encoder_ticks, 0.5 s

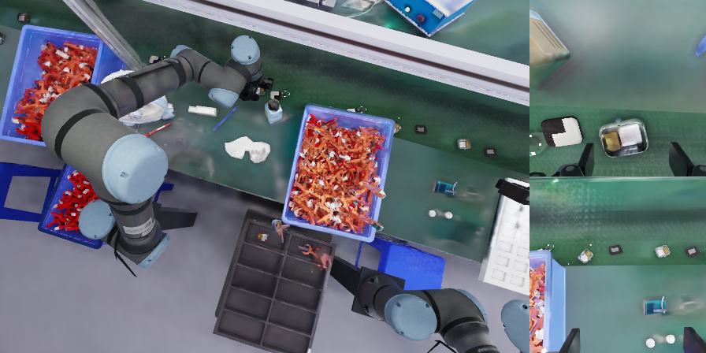R joints -72 -53 -113 -77 82 17, 375 -528 422, 47 2 -88, 0 -100 -2, 88. L joints -105 -121 -97 -42 92 162, 617 176 58, 18 -2 -98, -4 100 -3, 68. Camera 149 1 1008, 15 4 -99, 29 -96 0
1234,1442,766,1176,2985,2237,88,851,675,947,1567,3090,3892,68

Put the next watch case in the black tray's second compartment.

1234,1442,766,1176,2985,2237,88,838,650,969,1584,3112,3911,68
